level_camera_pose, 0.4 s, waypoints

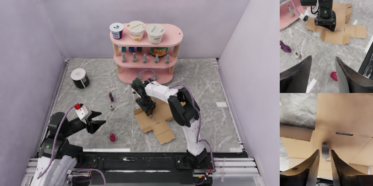R 48 939 467, -1 100 2, 82 -1 57, 24. L -186 739 344, 81 17 57, 58 -1 -82, 47. Camera 966, 0 84 54, 100 0 0
R512735367499600502582499557024 L453685336581517557558499418047

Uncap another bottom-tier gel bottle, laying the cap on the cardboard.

R513731366499600503581499558024
